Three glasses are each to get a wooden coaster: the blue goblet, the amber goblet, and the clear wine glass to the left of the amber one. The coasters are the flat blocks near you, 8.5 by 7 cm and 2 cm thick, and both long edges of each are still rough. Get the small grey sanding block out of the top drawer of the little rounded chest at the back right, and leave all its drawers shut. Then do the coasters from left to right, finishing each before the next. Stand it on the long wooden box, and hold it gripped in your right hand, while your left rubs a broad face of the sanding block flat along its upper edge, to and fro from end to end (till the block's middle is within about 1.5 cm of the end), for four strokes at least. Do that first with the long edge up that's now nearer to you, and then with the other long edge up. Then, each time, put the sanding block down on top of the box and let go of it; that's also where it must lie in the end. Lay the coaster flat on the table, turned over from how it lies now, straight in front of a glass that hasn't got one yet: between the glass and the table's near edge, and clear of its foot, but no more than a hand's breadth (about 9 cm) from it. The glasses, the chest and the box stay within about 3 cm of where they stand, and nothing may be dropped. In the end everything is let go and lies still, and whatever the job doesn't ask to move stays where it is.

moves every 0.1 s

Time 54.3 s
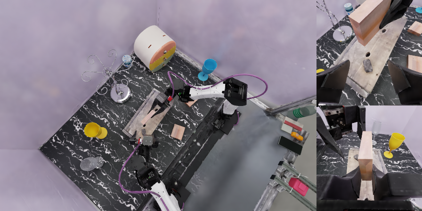C574 R488706294431499427428486568021 L481714276501521598599510497090

R498528516489514494490 L491485507519487495500
R496519517491514498490 L493483507517489497500
R497516516492513499490 L495487506515490497500
R498518515493512499490 L496490505512492497500
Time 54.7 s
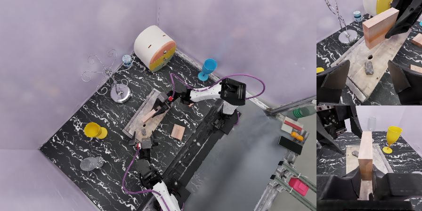C574 R489711296425496435435492576021 L479713276491509599600505508090

R497517514493511498490 L496491504511493497500
R497515513494509498490 L496492504509494498500
R497515512494508498490 L497496504508494498500
R498516512494508498490 L498498504507495497500
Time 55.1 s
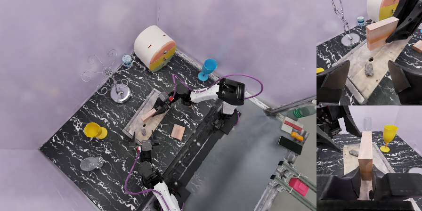C574 R489712298421493439439494579021 L479712276487503599599504512090

R499518511495508497490 L498500504506495497500
R499515510496507497490 L498500504504496497500
R498512509496506498490 L497501505503497498500
R498510509497504498490 L498501505502498498500
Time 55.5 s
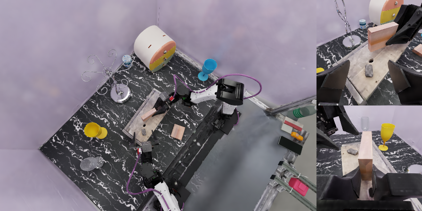C574 R489714299419492443443496582021 L479711276484498599599502516090

R498511508497504497490 L498503504
R499512508497503497490 L499504504
R499512506497503496490 L499504504
R499511506498503497490 L499502502
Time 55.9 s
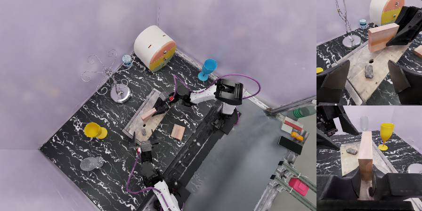C574 R489716299418492444444498583021 L479712276483498599599500517090

R499507505498502498490 L500500501
R499502504
hold
hold
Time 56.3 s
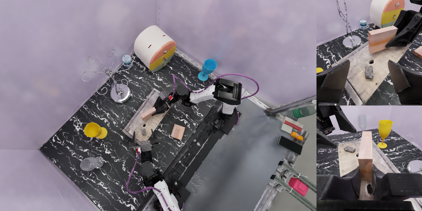C574 R488717301417492445445500584021 L478712277483497598599500517090

R500498499
hold
hold
hold
R500501499 L500504500499499500460
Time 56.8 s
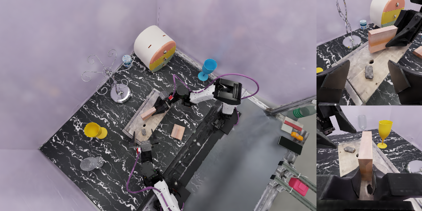C574 R488717301417492445445500584021 L478712277483497598599500517085

R500503499 L499506500499499500460
R500507499 L498512501499497500462
R500510499 L497514501499496500489
R501511499 L497514501500496500493
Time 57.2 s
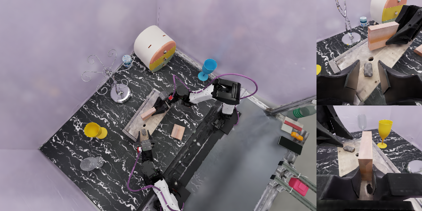C574 R488719301417492445445500584021 L479716277481500598598499519043

R501508499 L496507501501497501500
R501505499 L495503501502497502500
R501503499 L496501501502497502500
R501505500 L497503501502498501500
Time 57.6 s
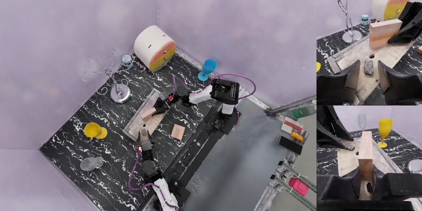C574 R488720301417492445445500584021 L478719277479500598598499521043

R501506500 L497504500
R500505500 L497504500
R500504499 L498502500
R500504499 L497499500
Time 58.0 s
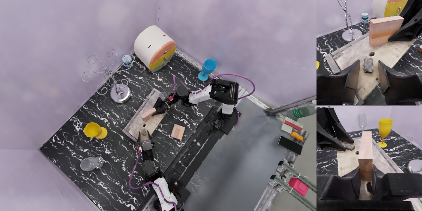C574 R488720301417491445445499584021 L478722277479500598598499521043

R500504500 L497497500
R500504500 L497497500
R500504500 L498497500
R500504499 L498498500
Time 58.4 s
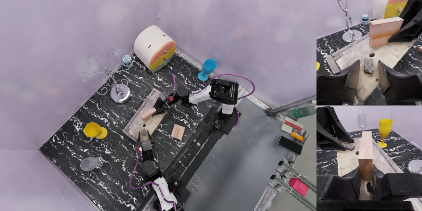C574 R488720301417491445445499584021 L478721277479499598598499521043

R500504500 L498499500
R500503500 L498499500
R501504500
R501503500
R500503500
R500503500
R501503500
R501503500
R500503500
R501503499
R501503500
R500503500
R500503500
R500503500
R500503500
R500503500
R501503500
R500503500
R500503500
R500503499
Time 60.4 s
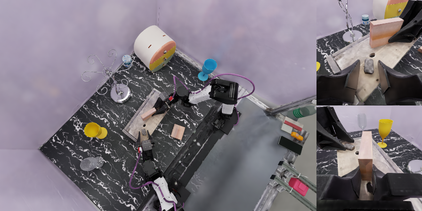C574 R488720301417491445445499584021 L478721277479499598598499521043

R500503500 L500500500500499500460
R500503501 L500500500500499500460
R500503501 L500500500500499500470
R500503500 L500501500499500500478
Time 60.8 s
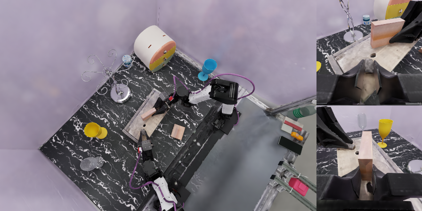C574 R488720301417491445445499584021 L478721277477499597597499523022

R501502500 L500501500500500500478
R501502500 L501500500500501500478
R500502500 L501495500500498500490
L500489500500495500490
L500474500501488500490
L498460499502482500490
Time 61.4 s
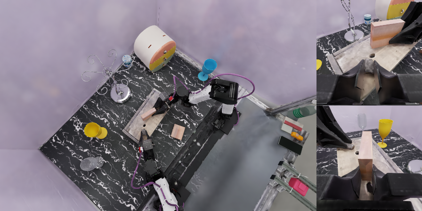C574 R488720301417491445445499584021 L479718277473499596596499527022

L495448500503476500490
L489447499503472498490
L484462510500468496490
L481475519498467495490
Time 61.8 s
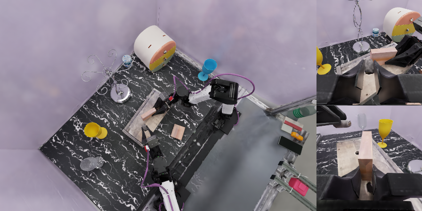C574 R488720301417491445445499584021 L480700281455492589589497545022

L481488525498469496490
L481497523498473497490
L482498515499478498490
L485492511501482499490
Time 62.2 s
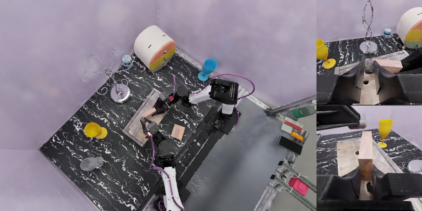C574 R488720301417491445445499584021 L478701290438498578578497562022

L489486509503487500490
L493489509504490501490
L495495508503492501490
L496499508502494501490
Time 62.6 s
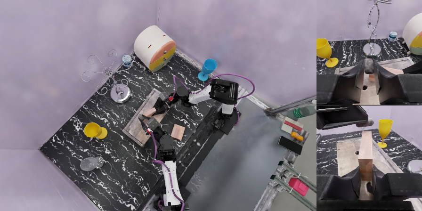C574 R488720301417491445445499584021 L475699293429497571571496571022

L497497508503495501490
L498492506503496501490
L499493504504498501490
L500495503503499501490
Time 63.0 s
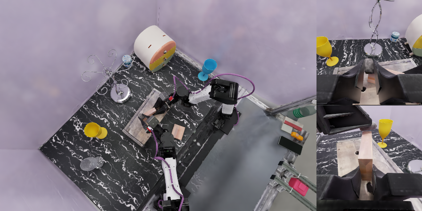C574 R488720301417491445445499584021 L475701294426498568568496573022

L500496502503499501490
L500497502
L500497501
L500497501
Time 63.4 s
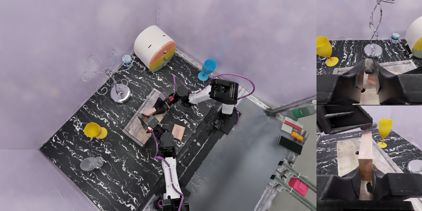C574 R488720301417491445445499584021 L474701294426496567567495574022

L501497501
L501497501
L501498501
hold
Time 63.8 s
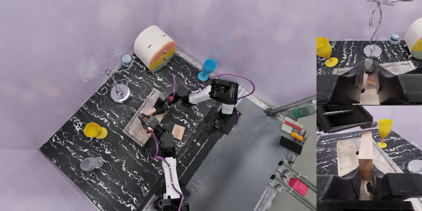C574 R488720301417491445445499584021 L474700295426495567567494574022

hold
hold
hold
L500506500496501500490
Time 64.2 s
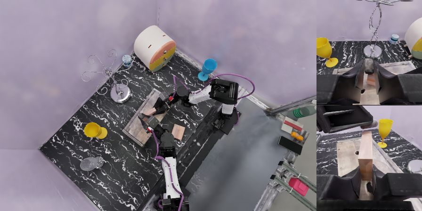C574 R488720301417491445445499584021 L474700295426495567567494574022

L501513500492501500490
L501521499489501499490
L500528497487501499490
L511523506490508498490
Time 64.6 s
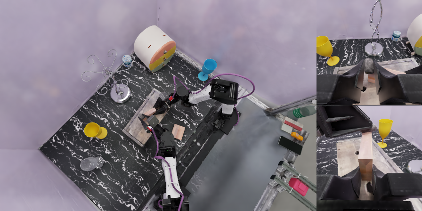C574 R488720301417491445445499584021 L474702294426498567567497574022

L522518515493515498490
L530518520493521498490
L536519526493526498490
L541519527493529497490
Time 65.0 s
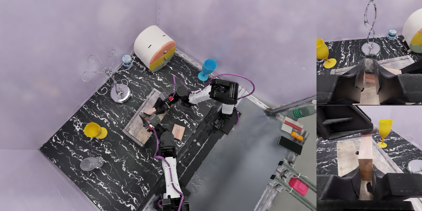C574 R488720301417491445445499584021 L477702297432498573573499568022

L542520526494529497490
L543520524494529496490
L544520522494529496490
L543520519494528496490
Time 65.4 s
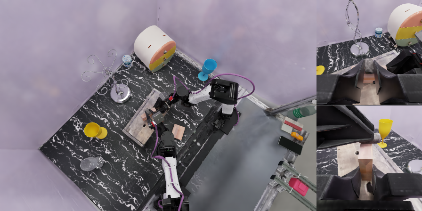C574 R488720301417491445445499584021 L485702303447498585585501553022

L543520517494527496490
L539520514494525496490
L536520511494522495490
L528530505490517495490
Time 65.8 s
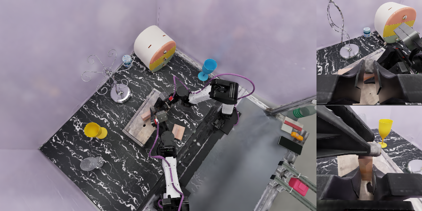C574 R488720301417491445445499584021 L491703306462498592592501538022

L522538501487512495490
L518545498484510495490
L517550497483509494490
L517554496481509494490
L517557495480509494490
L517560495479509494490
L517560495479509494490
L515562494478508494490
L513564493477507494490
L511566492477506495490
L510566491477505495490
L510565491477505495490
L510565491477505495490
L510565491477505495490
L510565491477505495490
L510565491477505495490
L510565491477505495490
L510565491477505495490
L510565491477505495490
L508542495485505496490
L507520499494504496490
L493520494493497498490
L478522489492490499490
L475521487492488499490
L469521483492483499490
L460521477492476499490
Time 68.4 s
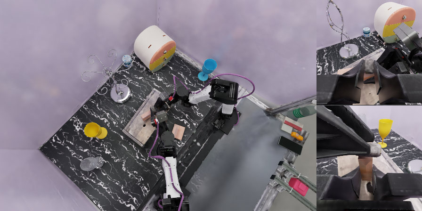C574 R488720301417491446445499584021 L490703306459498591591501541022

L456520473492472499490
L455520470492470499490
L456519468492470500490
L458519467492470500490
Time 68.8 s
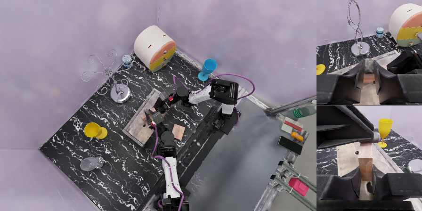C574 R488720301416491446446499584021 L482703301442499581581500558022

L460518466492471500490
L463517465492472500490
L468517467492475500490
L472516470492478499490
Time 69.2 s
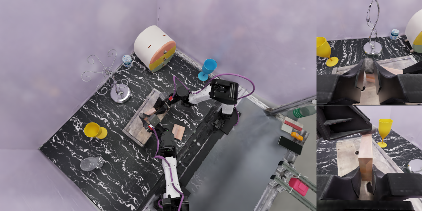C574 R488720301416491446446499584021 L476703296428499569569500572022

L489515486494491499490
L506513502496503498490
L509513506496506498490
L520513515497514497490
L529512523497522497490
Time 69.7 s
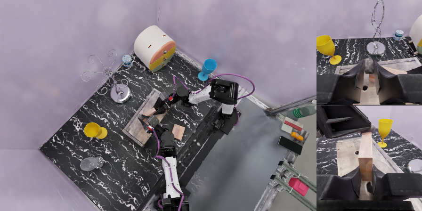C574 R488720301416491446446499584021 L475703294425499567567499575022

L537513528497528497490
L541514529497530497490
L542514526496530497490
L542515524496529497490
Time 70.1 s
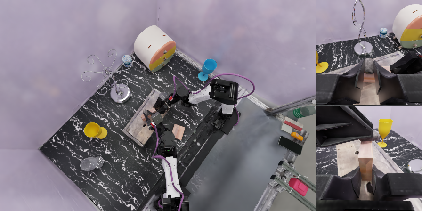C574 R488720301416491446446499584021 L482703301441499581581499559022

L542515521496529497490
L543515519495529497490
L540515515495526497490
L536516512495523497490
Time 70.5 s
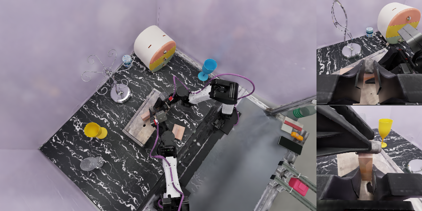C574 R488720301416491446446499584021 L490703306458498591591500542022

L514518503494511497490
L494519495493500498490
L485520492492494499490
L474520486492487499490
L463521479491479500490
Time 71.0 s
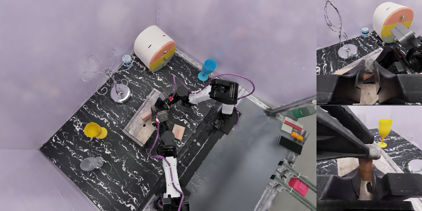C574 R488720301416491446446499584021 L492703306461498592592500539022

L456520474492473499490
L451520470492469500490
L452519467492469500490
L454518465492469500490
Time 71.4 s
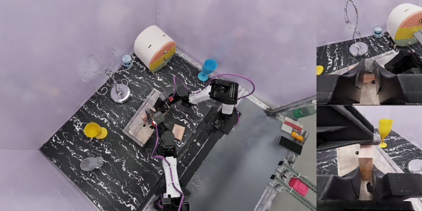C574 R488720301416491446446499584021 L483703302444498583583500556022

L456518463492469500490
L459517462492470500490
L464517464492473500490
L469516467492476499490
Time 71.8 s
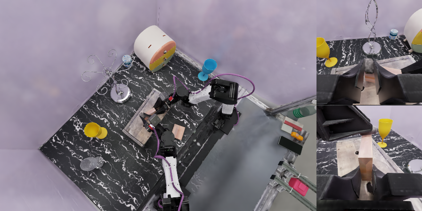C574 R488720301416491446446499584021 L476703295427499569569500573022

L487515484494490498490
L504513500496502498490
L508513505496505498490
L519513514496513497490
L527512521497521497490
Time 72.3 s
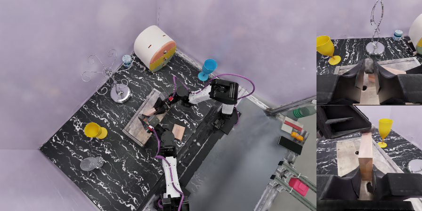C574 R488720301416491446446499584021 L475703294425499567567499575022

L535513526497527497490
L541513529496531497490
L542514527496531497490
L543515524496530497490
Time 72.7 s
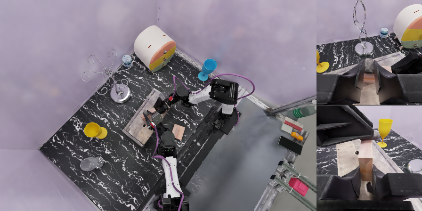C574 R488720301416491446446499584021 L481703300439499579579500561022

L544515521496530497490
L544515519496529496490
L540516515495526496490
L536516511495523496490
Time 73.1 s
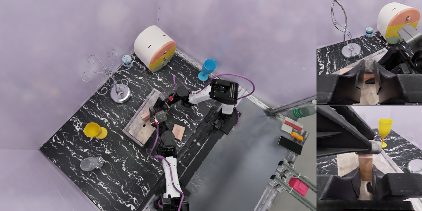C574 R488720301416491446446499584021 L490703306459498591591500541022

L514517503494511498490
L494520495492499499490
L485520492492494499490
L474520485492486499490
L463521479491479500490
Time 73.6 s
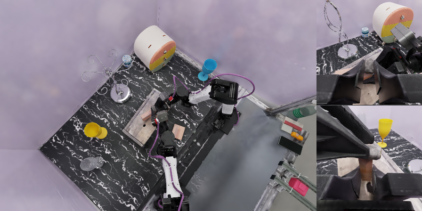C574 R488720301416491446446499584021 L491703306461498592592500539022

L455520474491473500490
L452520470491470500490
L452519467491469500490
L453519464492468500490
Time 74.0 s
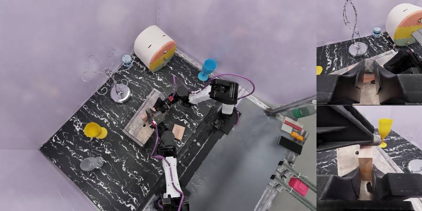C574 R488720301416491446446499584021 L484703302445499583583500555022

L455518462492468500490
L457517461492469500490
L463517464492472500490
L469516467492476499490
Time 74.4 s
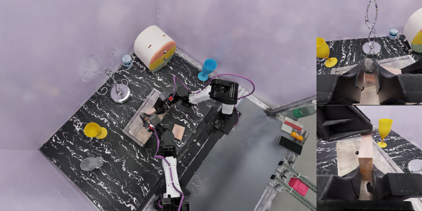C574 R488720301416491446446499584021 L476703295428499569569500572022

L476525472489482499490
L482532477486488499490
L486537480483491499490
L487541480481492499490
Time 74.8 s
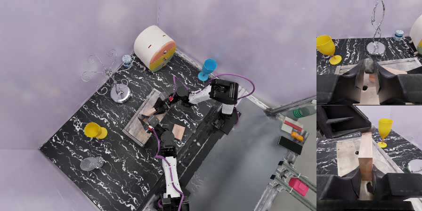C574 R488720301416491446446499584021 L474703294424499565565499576022

L487544480480492498490
L488547479479492498490
L488549479478492498490
L490551481477494498490
L492552482477495498490
L494553484477496498490
L494553484477496498490
L493552484477496498490
L493553484477496498490
L493553484477496498490
L493553484477496498490
L493553484477496498490
L494552484478496498490
L494552484478496498490
L494547486480497498490
L495541489482498498490
L496527494488500498490
L498514500493502499490
L498512501494503499490
L498497499497502499490
L499483497499502499490
L500478497500501499490
R501496499 L502472483501498499490
R501492499 L505468470502494499490
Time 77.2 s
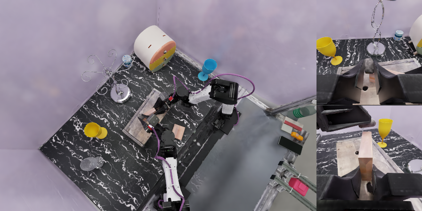C574 R488720301416491446446499584021 L474699293424500565565500576022

R501490499 L505472465501493499490
R500482503501499497490 L505479466500492499490
R499474506502498494490 L503491469498492499490
R496472514503495488490 L501501479496493499490
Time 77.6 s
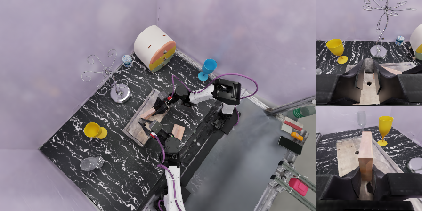C574 R488720301416497445445502584021 L476690285420497560560497580022

R495473522504493484490 L501505486496495499490
R497475529503491482490 L503508494496495499490
R502476531502490481490 L506507500497495499490
R511477530499489481490 L509507504497495499490
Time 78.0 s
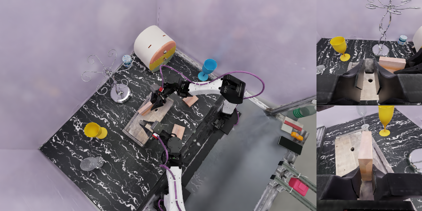C574 R486717310422516440442515580021 L478691284418498557557498582022

R518477527496487481490 L509506508498494499490
R525478523491486484490 L509502509499493499490
R529478518487484486490 L508499508501493499490
R533479514483485489490 L508498508501493499490
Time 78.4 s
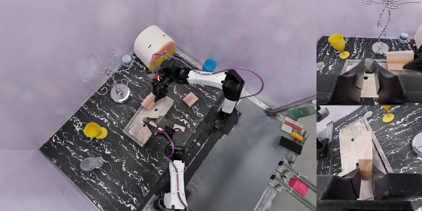C574 R492716321431527433442536573021 L482693288416500554554500584022

R533475512480486492490 L508498508502493499490
R533473511477489495490 L508498508501492499490
R531471510476491498490 L509498509501492499490
R523468506480493503490 L509499508501492500490
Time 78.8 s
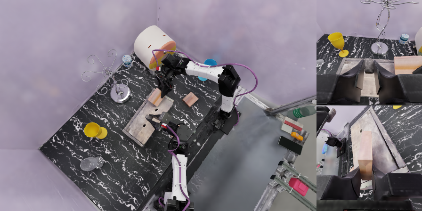C574 R501717326438523425447558562021 L485693291413500550550500587022

R515467504485494507490 L509499508501493500490
R506466499477498492490 L508500508501493500490
R500467499467501476490 L508499508500493500490
R497469498458504461490 L508498508500493499490
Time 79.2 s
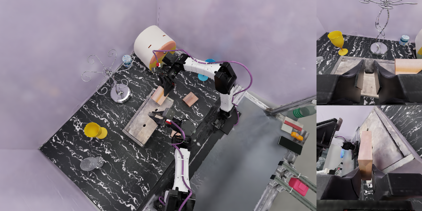C574 R506716328440516421463581545021 L489694295410499544544499590022

R497471498452506450490 L509499508500493499490
R497470498450507446490 L509501508499493500490
R495468500449508444490 L510503508498493500490
R494468502450508445490 L509504508498493500490
